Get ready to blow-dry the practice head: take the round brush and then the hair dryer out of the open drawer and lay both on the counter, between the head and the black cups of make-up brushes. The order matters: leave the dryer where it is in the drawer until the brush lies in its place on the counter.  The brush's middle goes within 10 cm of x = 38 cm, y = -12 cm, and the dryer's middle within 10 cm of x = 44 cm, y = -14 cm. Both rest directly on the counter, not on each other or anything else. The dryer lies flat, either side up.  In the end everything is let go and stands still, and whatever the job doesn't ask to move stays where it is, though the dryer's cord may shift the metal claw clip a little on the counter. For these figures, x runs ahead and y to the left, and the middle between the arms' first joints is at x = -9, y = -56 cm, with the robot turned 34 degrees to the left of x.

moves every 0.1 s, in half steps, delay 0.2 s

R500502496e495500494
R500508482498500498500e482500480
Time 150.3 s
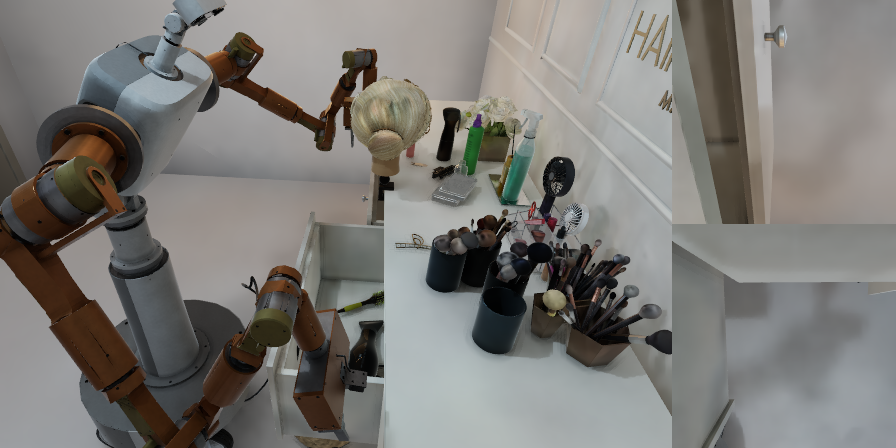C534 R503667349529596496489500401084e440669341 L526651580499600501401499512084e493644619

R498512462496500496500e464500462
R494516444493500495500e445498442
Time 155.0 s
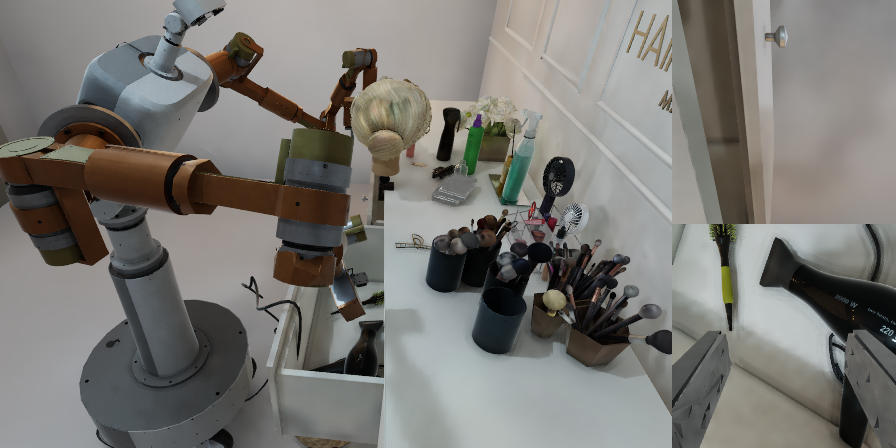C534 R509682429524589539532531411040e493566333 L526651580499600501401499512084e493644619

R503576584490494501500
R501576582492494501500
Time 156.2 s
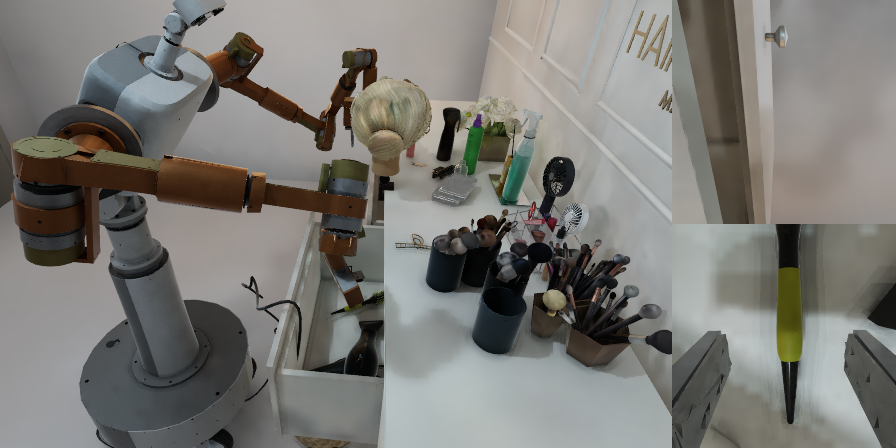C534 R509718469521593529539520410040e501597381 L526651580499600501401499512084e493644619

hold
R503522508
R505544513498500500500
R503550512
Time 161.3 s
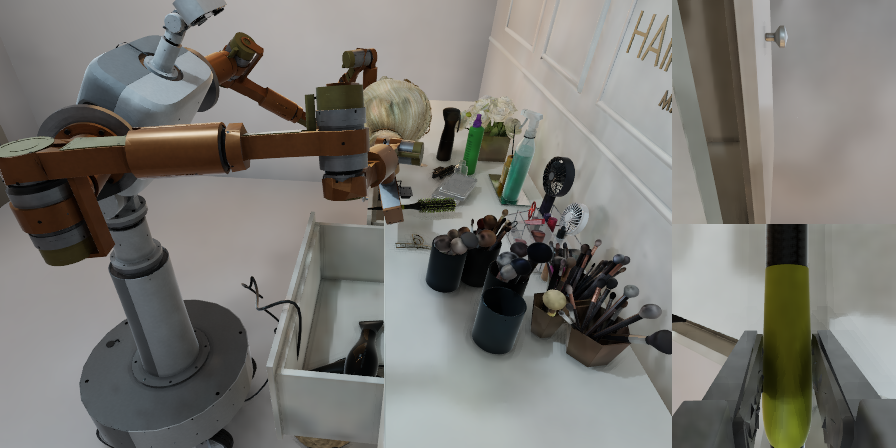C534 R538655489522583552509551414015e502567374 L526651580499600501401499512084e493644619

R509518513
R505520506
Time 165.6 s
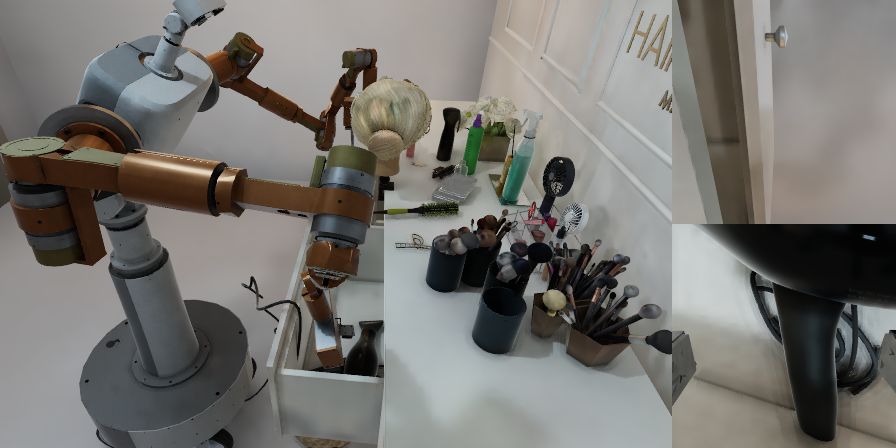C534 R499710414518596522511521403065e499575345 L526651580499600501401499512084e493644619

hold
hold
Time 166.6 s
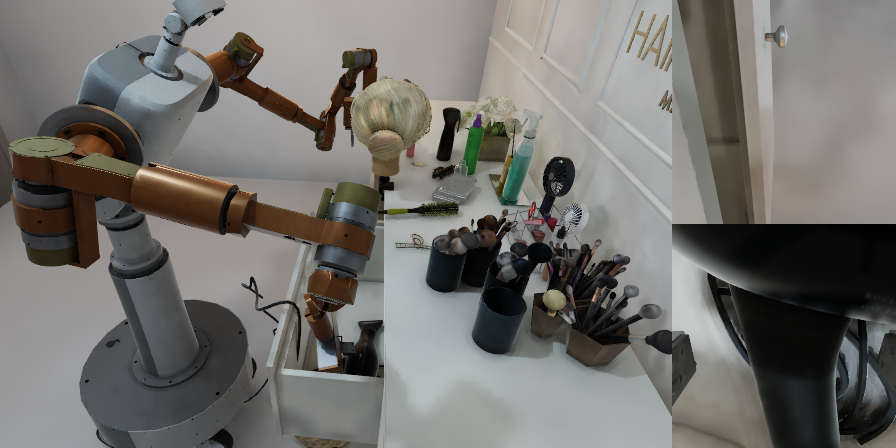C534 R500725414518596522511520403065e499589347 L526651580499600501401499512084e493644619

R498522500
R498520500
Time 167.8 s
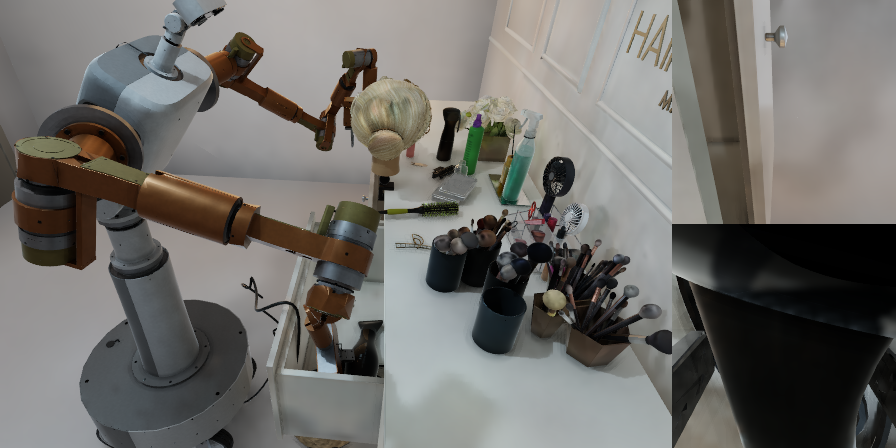C534 R500732415519596522511521403051e499595348 L526651580499600501401499512084e493644619

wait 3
R505480510500488498490
R510462519500478496490
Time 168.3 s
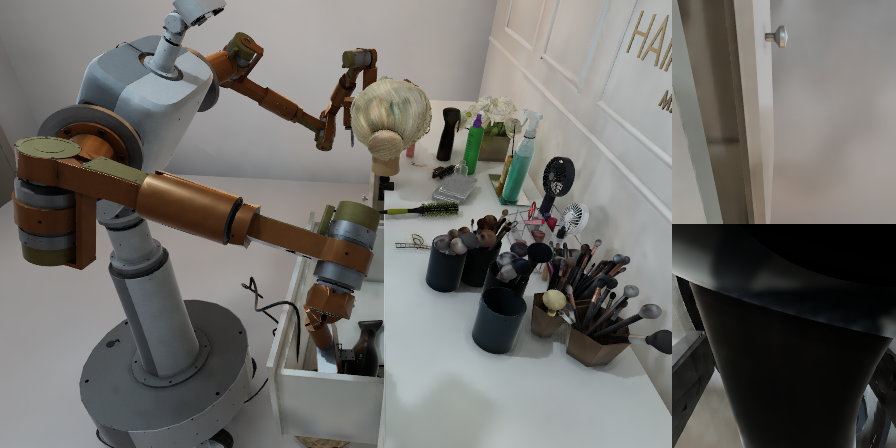C534 R500732415519596522511521403051e499595348 L526651580499600501401499512084e493644619

R517442528497466494490
R520426540497458492490
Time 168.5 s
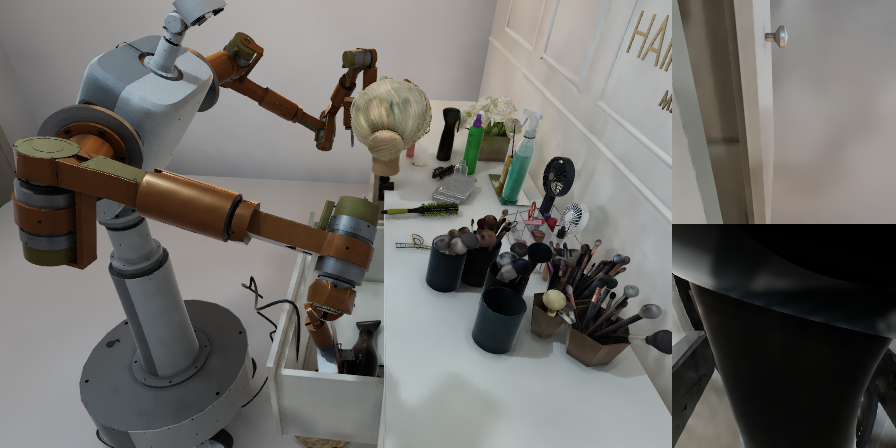C534 R500730415518596522516519403051e499592349 L526651580499600501401499512084e493644619

R523412550499454490490
R522406554501452490490
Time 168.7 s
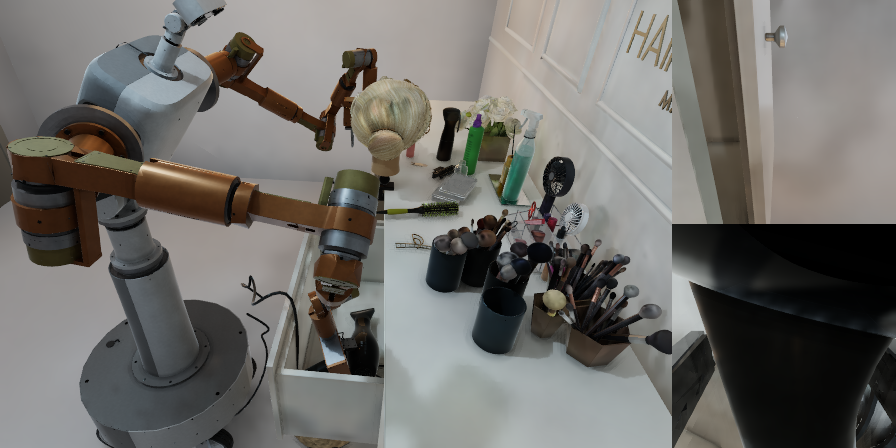C534 R501723418516596523530518406051e501584354 L526651580499600501401499512084e493644619

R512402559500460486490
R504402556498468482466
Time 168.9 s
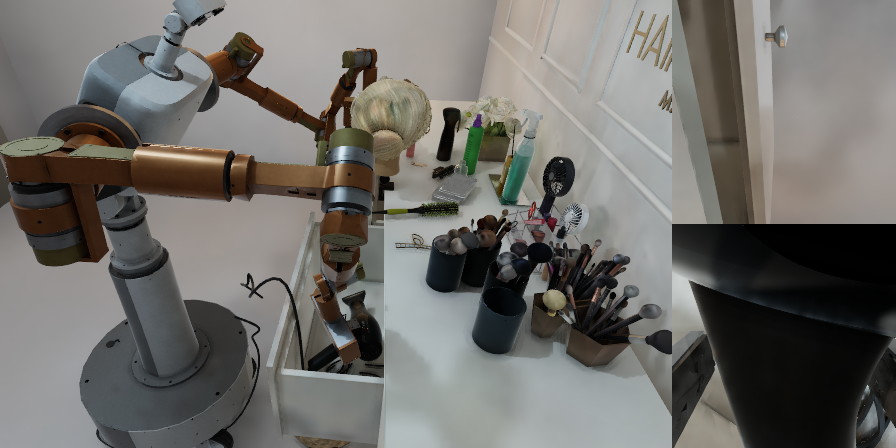C534 R503714424515595526547517413043e502572361 L526651580499600501401499512084e493644619

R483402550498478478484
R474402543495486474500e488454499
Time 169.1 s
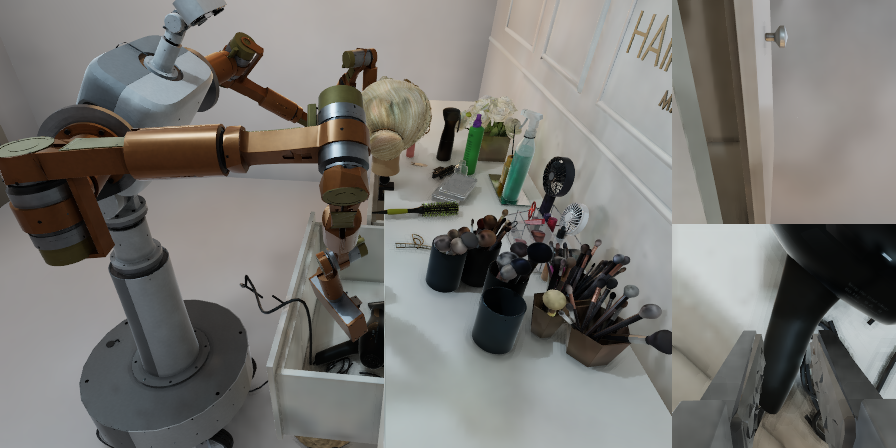C534 R504703430516594529559514421008e501562366 L526651580499600501401499512084e493644619

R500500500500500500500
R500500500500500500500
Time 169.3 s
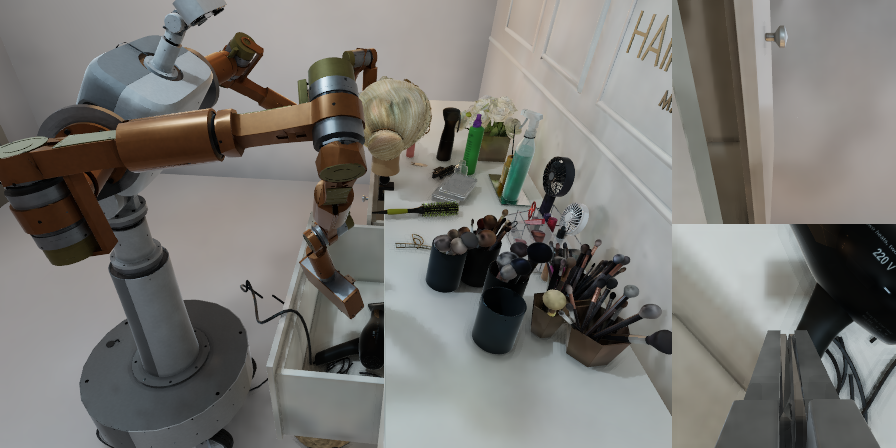C534 R501692436523593529566507425000e500556368 L526651580499600501401499512084e493644619

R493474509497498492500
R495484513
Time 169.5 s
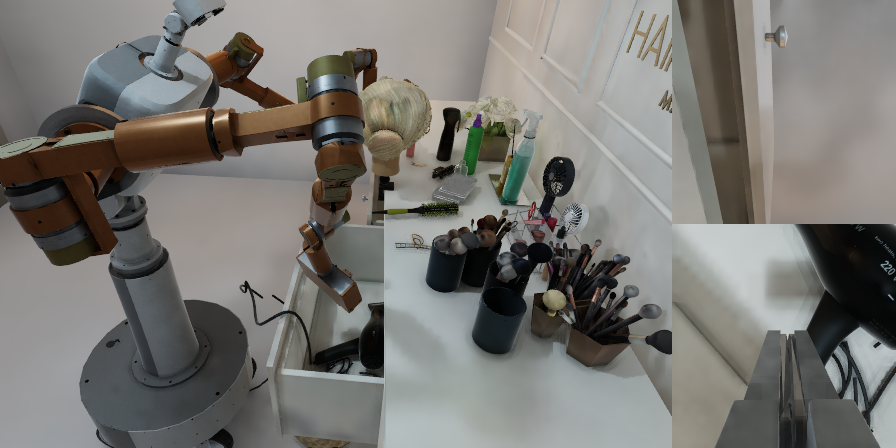C534 R502692436523593529566507425000e500556367 L526651580499600501401499512084e493644619

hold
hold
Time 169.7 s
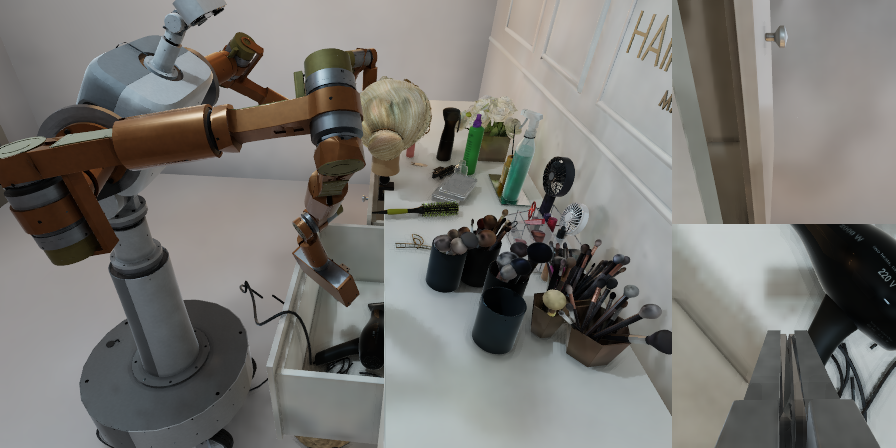C534 R500689438524593529567505426000e500554368 L526651580499600501401499512084e493644619

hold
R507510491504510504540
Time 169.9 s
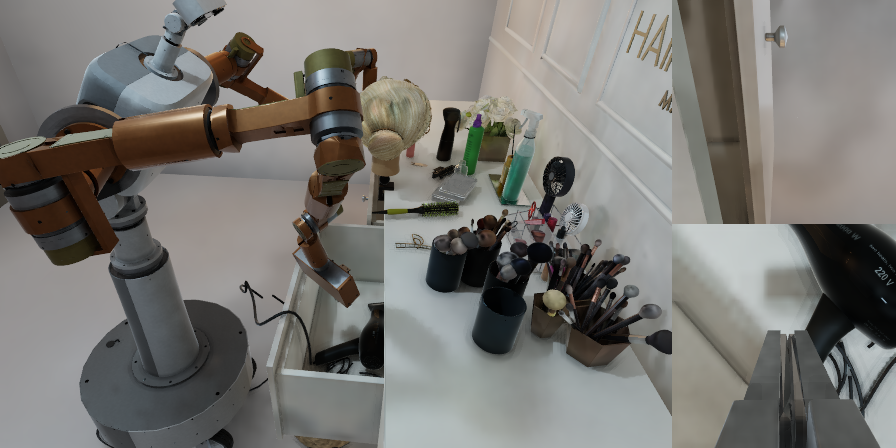C534 R501689438525593529567505426000e500555367 L526651580499600501401499512084e493644619

R512520483507520507540
R513536470507528509540
R512548466509534511526
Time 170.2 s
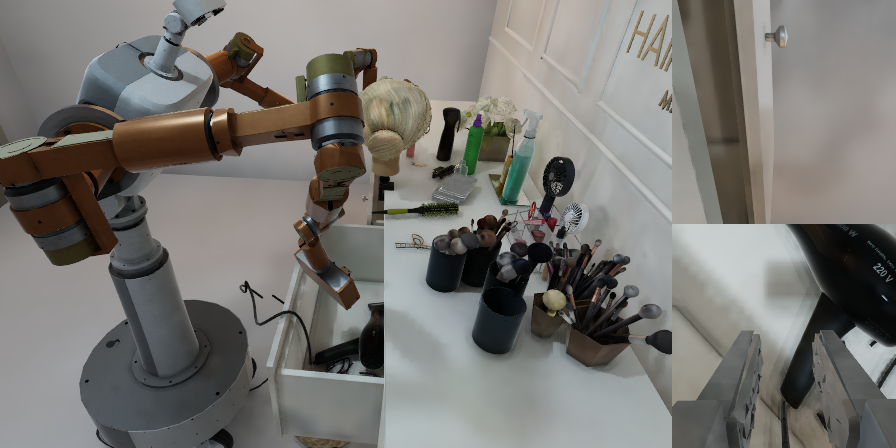C534 R502691436524592529563508423028e500557365 L526651580499600501401499512084e493644619

R507556467509536511512
R502562466509536509500
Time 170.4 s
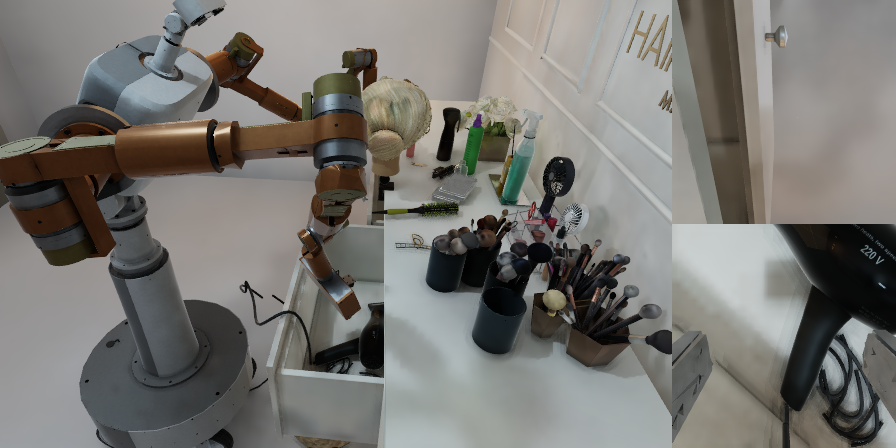C534 R503695433524592530553513416058e500562360 L526651580499600501401499512084e493644619

R501556472507530509500
R499550474505526508500
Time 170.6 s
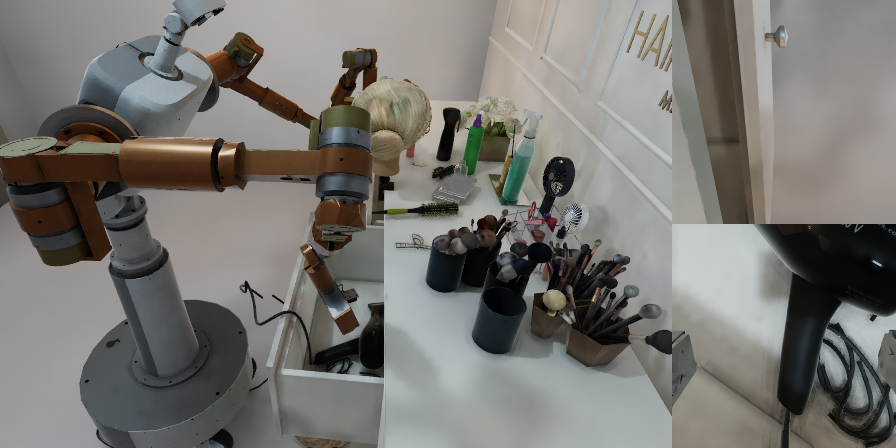C534 R504701430525592529540518410065e501570354 L526651580499600501401499512084e493644619

R500540480505520506500e492554463
R500532484504514504500e491544469
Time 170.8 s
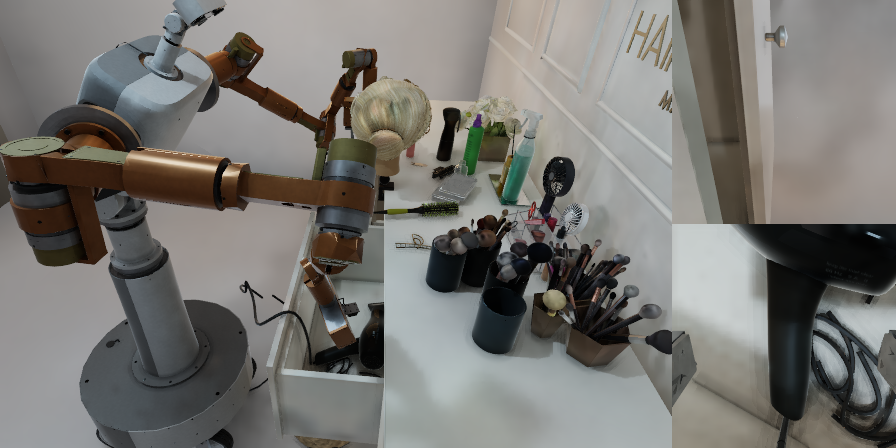C534 R504707427525592529530521407065e500577350 L526651580499600501401499512084e493644619

R499518490502508502500
R498504496
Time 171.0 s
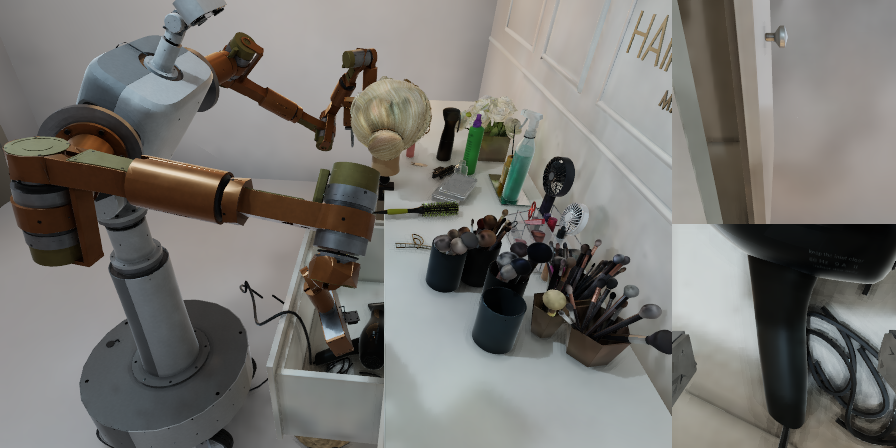C534 R504711425526592529523523405065e499582346 L526651580499600501401499512084e493644619

hold
hold
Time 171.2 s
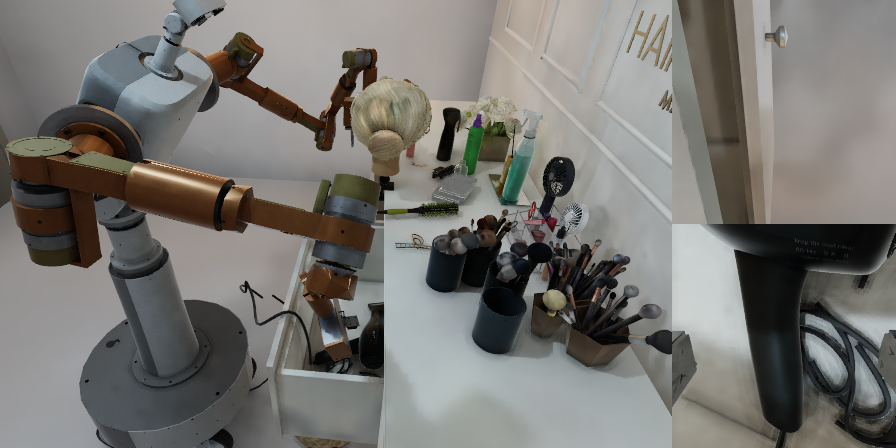C534 R504712424526592529521524405065e499584345 L526651580499600501401499512084e493644619

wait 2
R507520509
R512538521500502500500
R511550525
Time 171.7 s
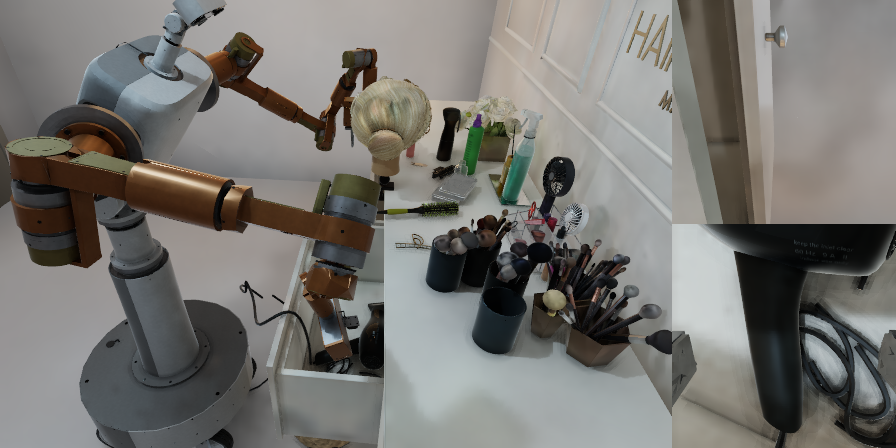C534 R505713424526592529520524405065e499585346 L526651580499600501401499512084e493644619

R513556527
R512550521
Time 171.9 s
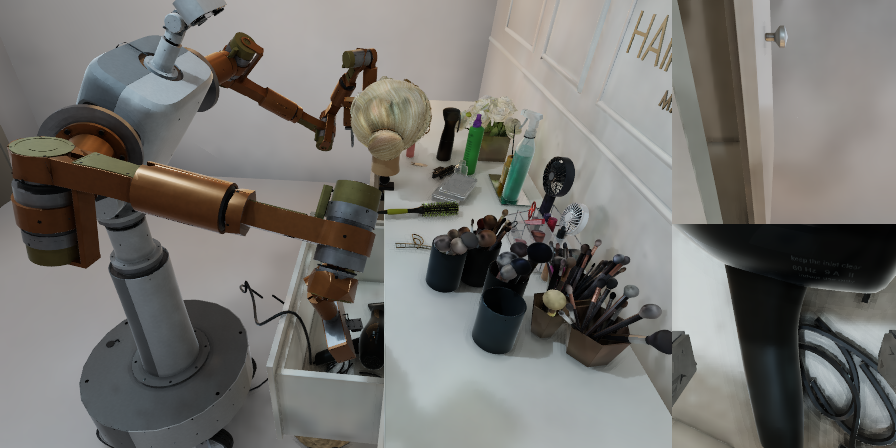C534 R507717426527592528519523405065e499589348 L526651580499600501401499512084e493644619

R508542515
R505532512
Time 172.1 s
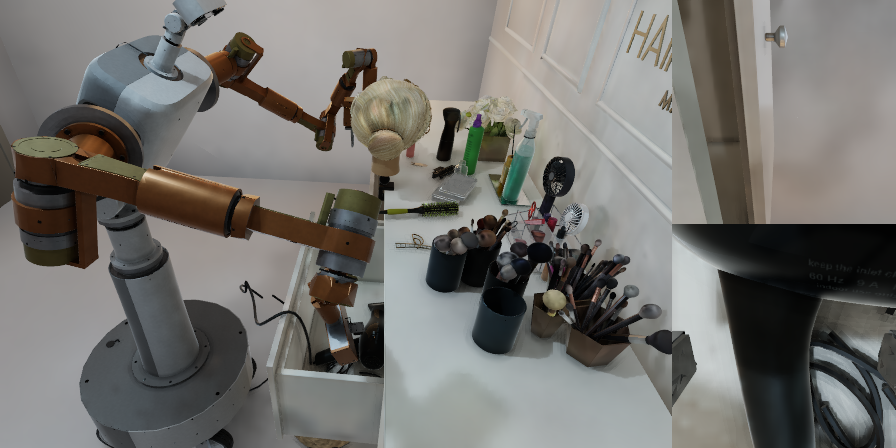C534 R508723428527592528519523405065e500593351 L526651580499600501401499512084e493644619

R505526510
R507522507
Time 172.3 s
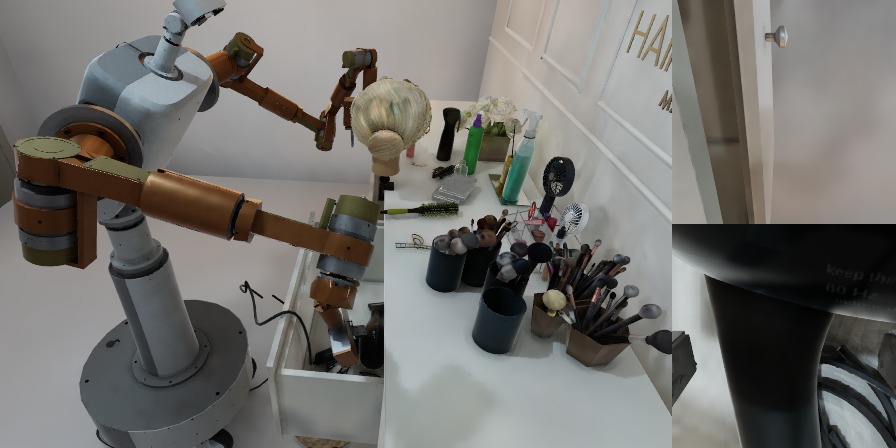C534 R509727430526592528519523405065e499597353 L526651580499600501401499512084e493644619

R505520506
R500510504
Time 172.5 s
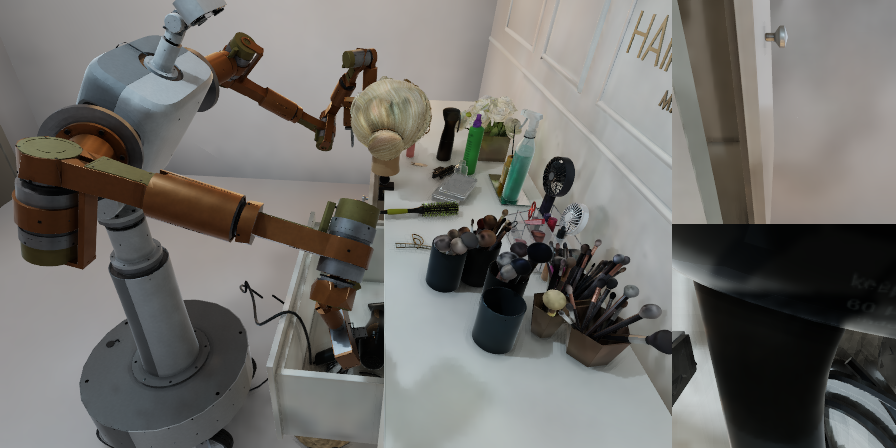C534 R510730431527592528519523405065e499599355 L526651580499600501401499512084e493644619

hold
hold
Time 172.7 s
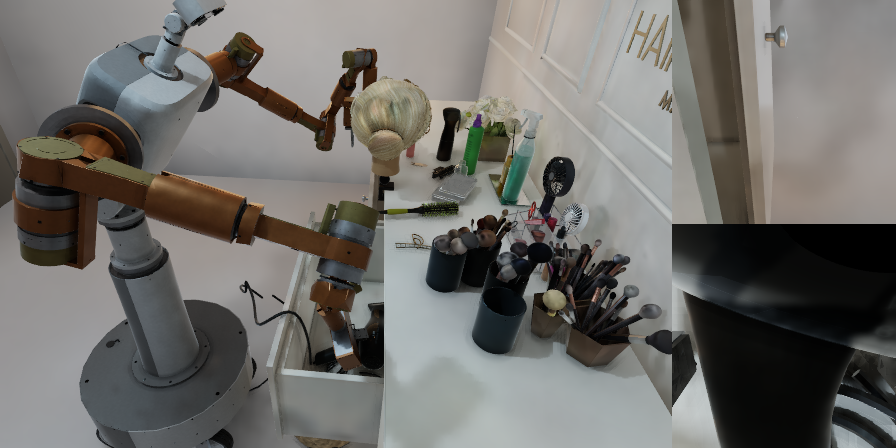C534 R511731431527592528519524405065e499600356 L526651580499600501401499512084e493644619

hold
R500500500500502500460
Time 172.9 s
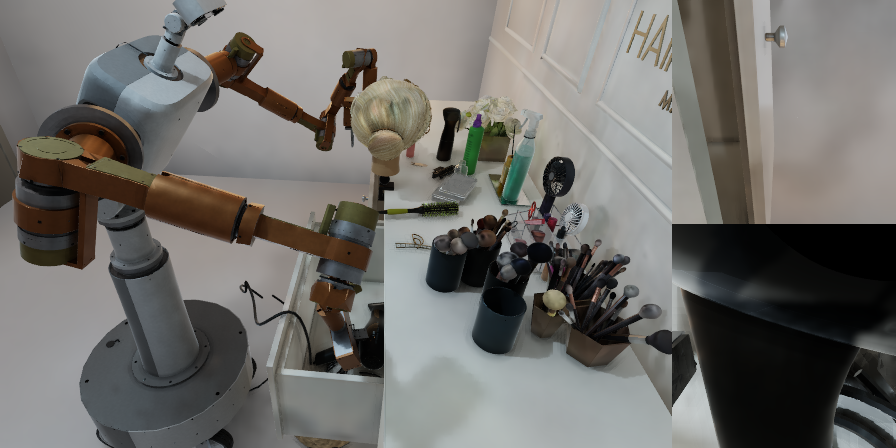C534 R511731431526592528519524405065e499600356 L526651580499600501401499512084e493644619

R500500500500502500460
R500500498500500500460
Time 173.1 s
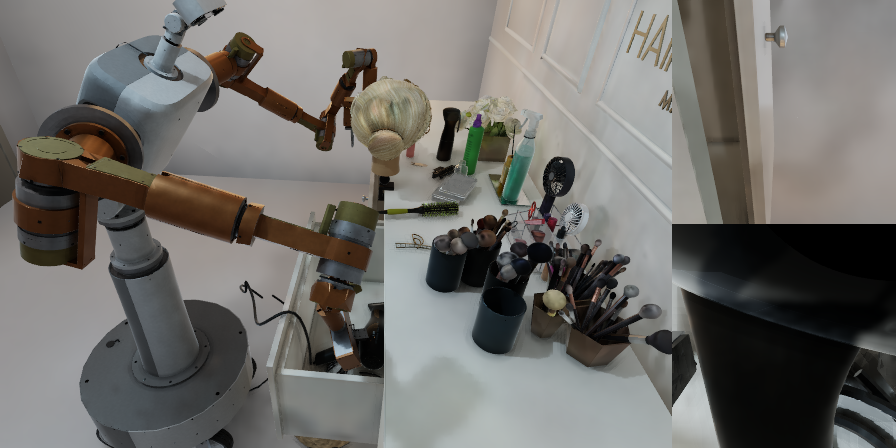C534 R510731432526592528519524405058e499600356 L526651580499600501401499512084e493644619

R500500500500500500460
R500500500500500500460
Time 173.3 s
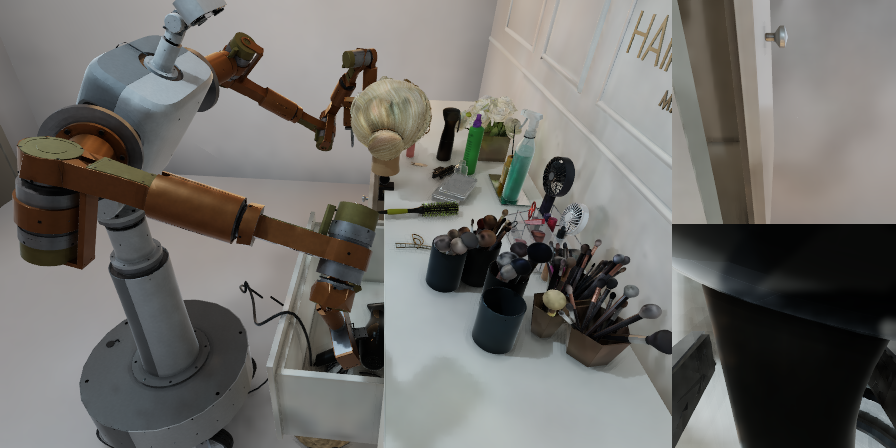C534 R510731432526592529519524405051e499600356 L526651580499600501401499512084e493644619

hold
hold
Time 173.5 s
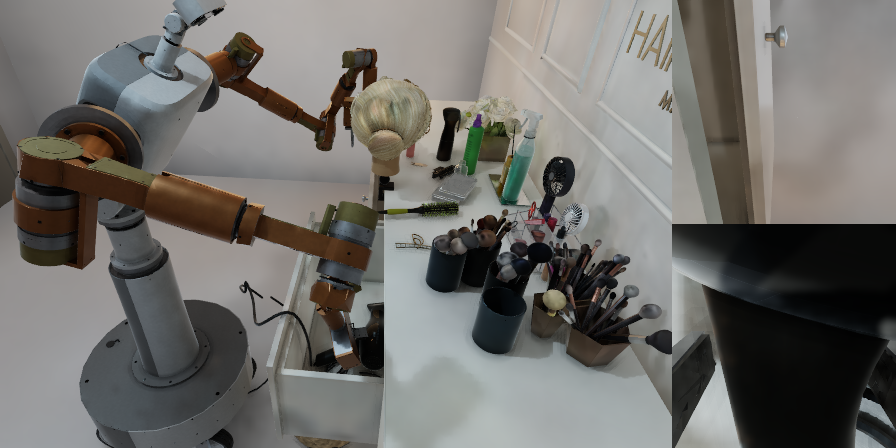C534 R510731432526592529519524405051e499600356 L526651580499600501401499512084e493644619

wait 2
R499484506500492500490
R495468513500484498490
R496464515500482496490
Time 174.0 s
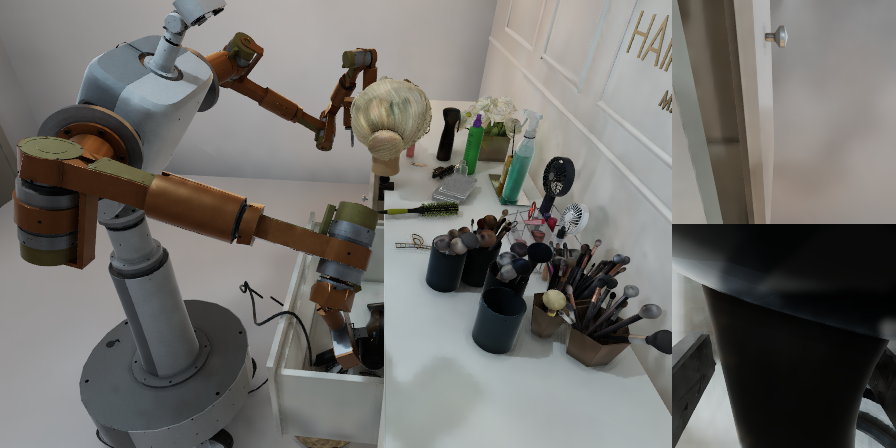C534 R510731432526592529520524405051e499599356 L526651580499600501401499512084e493644619

R498464518500482498490
R501480508500490498490
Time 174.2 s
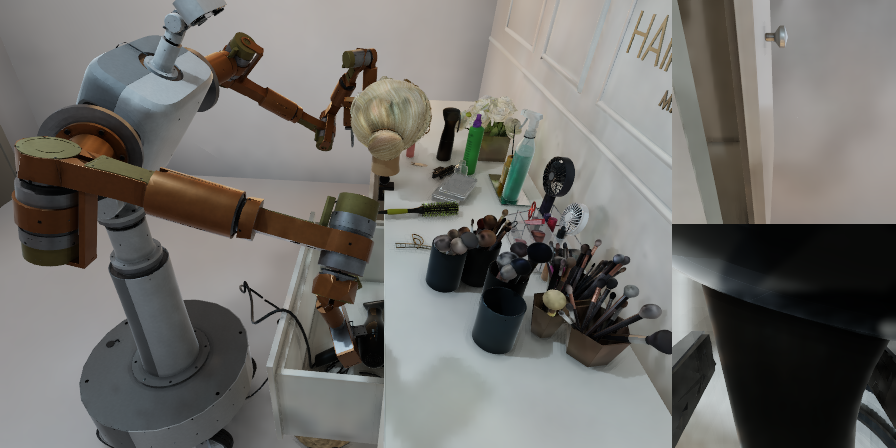C534 R509728432525592529525523406051e500596357 L526651580499600501401499512084e493644619

R502492504
hold
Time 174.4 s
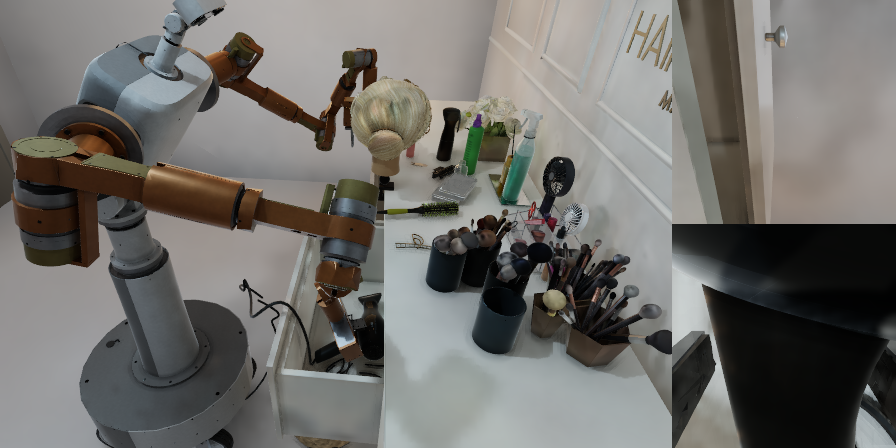C534 R509725434524592530531522408051e501593358 L526651580499600501401499512084e493644619

hold
hold
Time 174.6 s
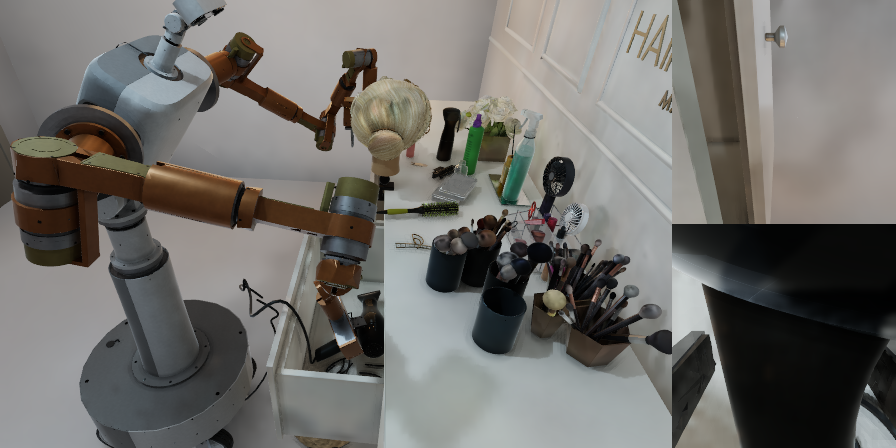C534 R509724434524592531532522408051e501592358 L526651580499600501401499512084e493644619

R497476508500490500490
R494454519500478498490
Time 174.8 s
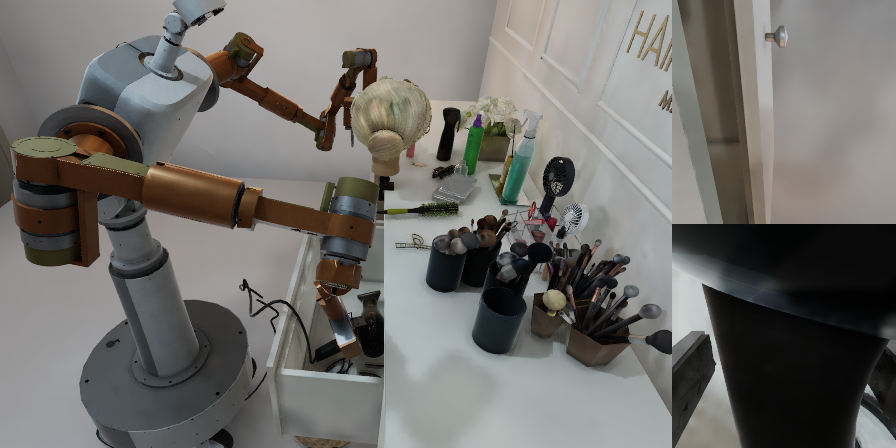C534 R509724434524592531532522408051e501592358 L526651580499600501401499512084e493644619

R497426526497466494490
R493406531497460494490
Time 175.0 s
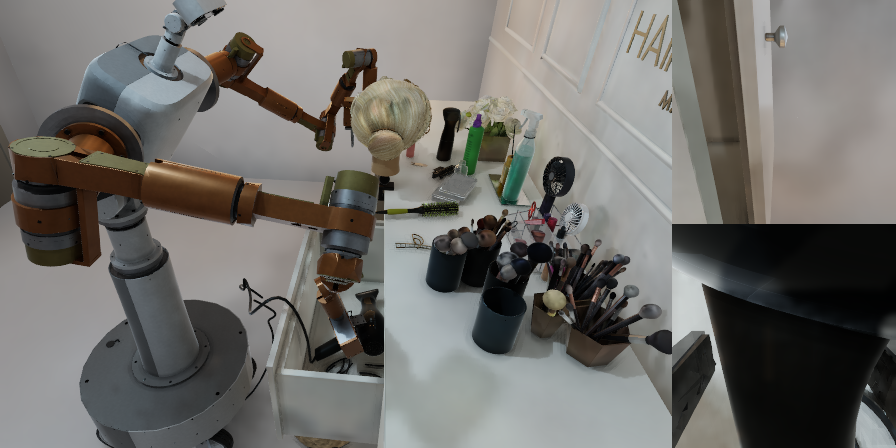C534 R508721435522592532537522410051e502588359 L526651580499600501401499512084e493644619

R492398533495464488490
R485398528490470483490
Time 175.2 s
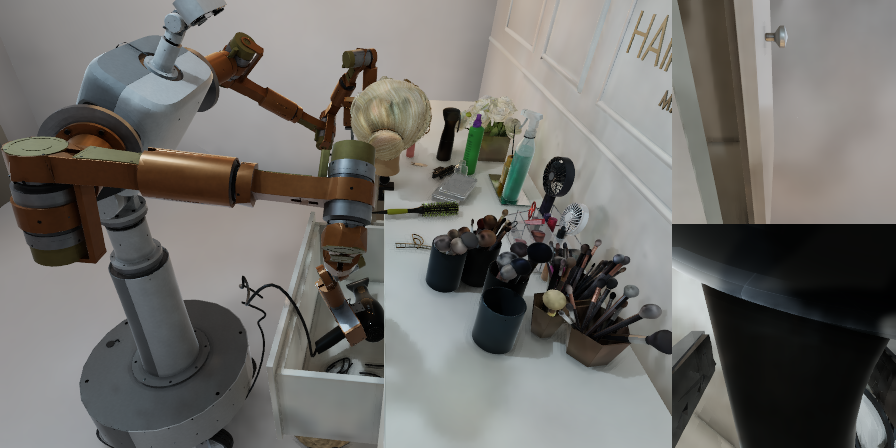C534 R507713438519592534550520416051e502578363 L526651580499600501401499512084e493644619

R476400523489480477490e489432509
R472400517491488473490e488450501
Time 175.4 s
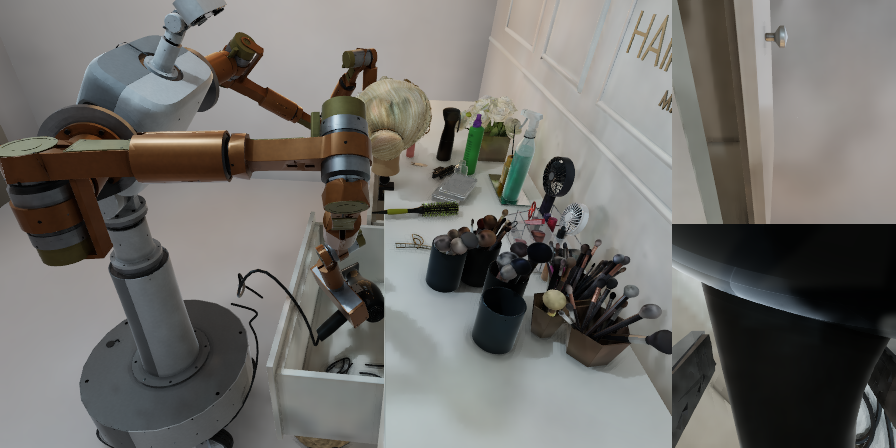C534 R506702441519592533561515422051e502566368 L526651580499600501401499512084e493644619

R481396514491496477490
R496390515490500479490
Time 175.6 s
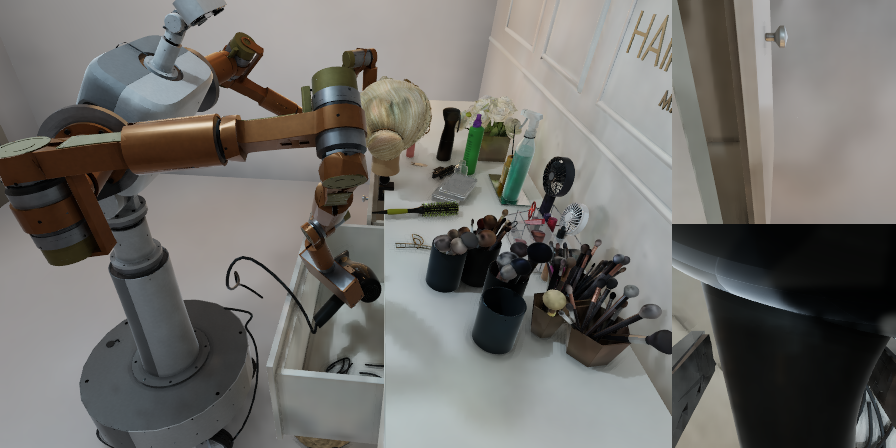C534 R502691444526591531567506426051e500559370 L526651580499600501401499512084e493644619

R502396522495504492490
R505406526500508504490
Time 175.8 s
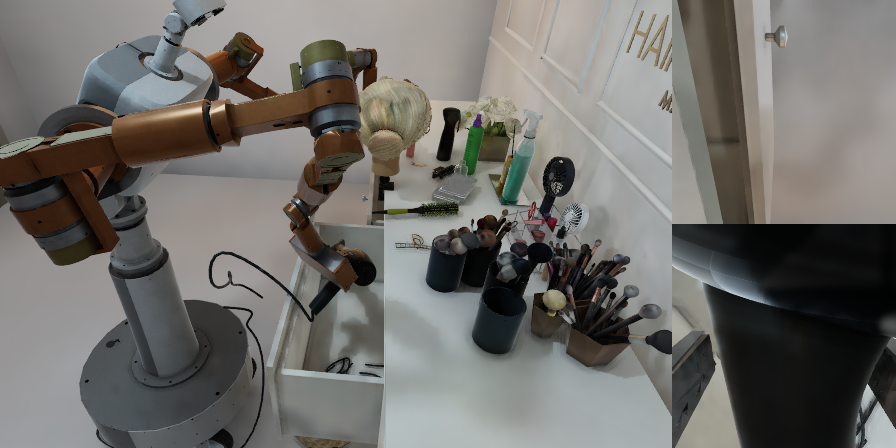C534 R501680445533590528568498427051e498551372 L526651580499600501401499512084e493644619

R510414535507516509490
R513418545514522515490e481462474
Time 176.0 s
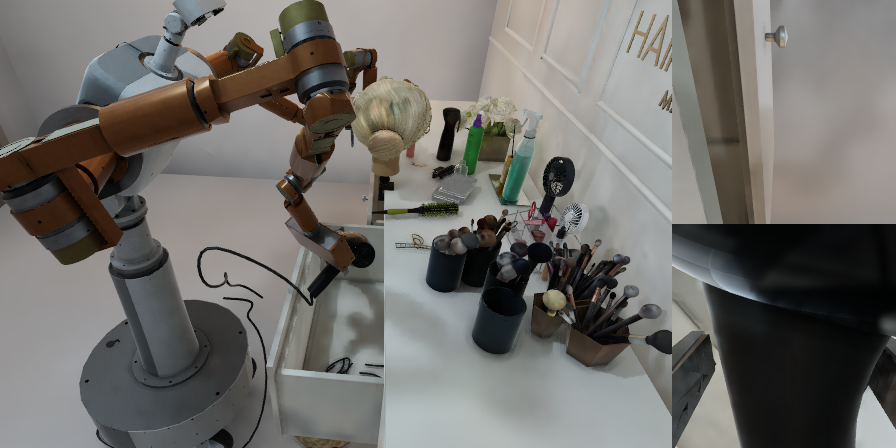C534 R500670447534590526567497426051e495541374 L526651580499600501401499512084e493644619

R530424551516528514490e489480475
R548430553517536512490
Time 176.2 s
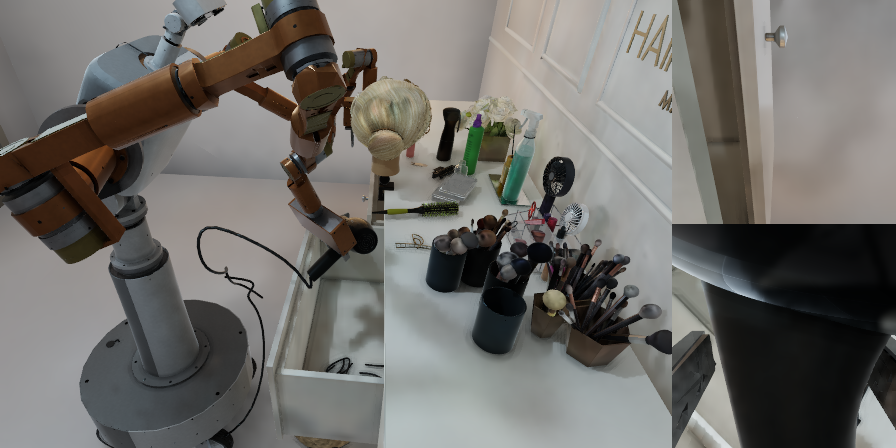C534 R501661451532591527562502421051e492535373 L526651580499600501401499512084e493644619

R566444549515542510490
R577458544511544509490
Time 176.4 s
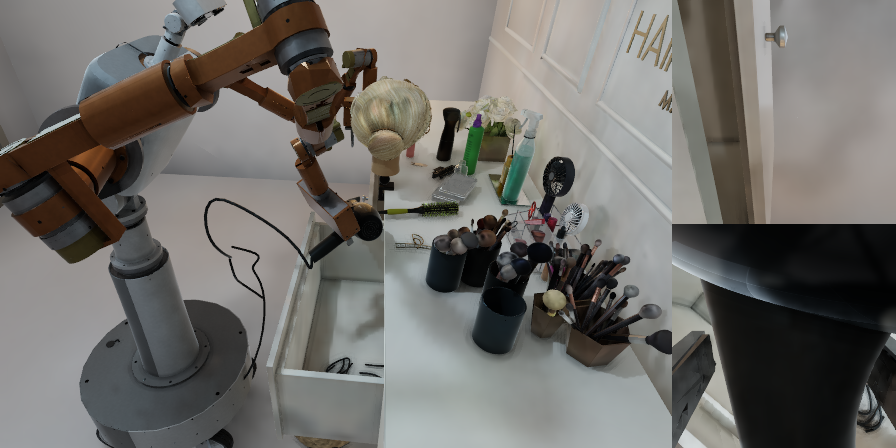C534 R505653457530591529552510415051e491533371 L526651580499600501401499512084e493644619

R591468538509546507490
R600476535507546505490
